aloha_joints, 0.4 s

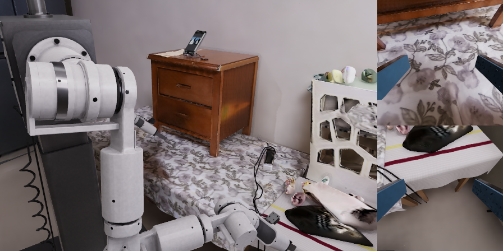R joints -100 77 102 -97 24 44 -14, 509 -431 93, 73 -2 -69, 0 -100 2, 94. L joints -83 -91 106 -96 23 45 -28, 530 418 107, 74 5 -67, 6 -100 0, 94. Torso joints 85. Base. Head 23 46. Camera -101 -846 778, 50 77 -40, 84 -55 0
[-1.440, -1.584, 1.847, -1.684, 0.403, 0.781, -0.482, 1.00, -1.741, 1.339, 1.780, -1.692, 0.419, 0.770, -0.249, 1.00, 0.085, 0.000, 0.000, 0.000, 0.398, 0.798]

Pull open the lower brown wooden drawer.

[-1.483, -1.561, 1.932, -1.580, 0.567, 0.814, -0.740, 1.00, -1.741, 1.339, 1.780, -1.692, 0.419, 0.770, -0.249, 1.00, 0.085, 0.000, 0.000, 0.000, 0.398, 0.798]
